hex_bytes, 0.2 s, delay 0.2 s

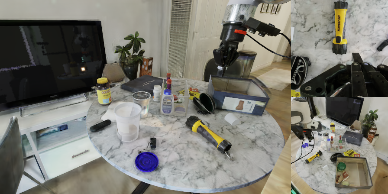R 281 174 543, -13 98 -11, -85 -17 -50, 0. Camera 467, 0 45 89, 100 0 0

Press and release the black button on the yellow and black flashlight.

7CC7AFA168127E8803FFF
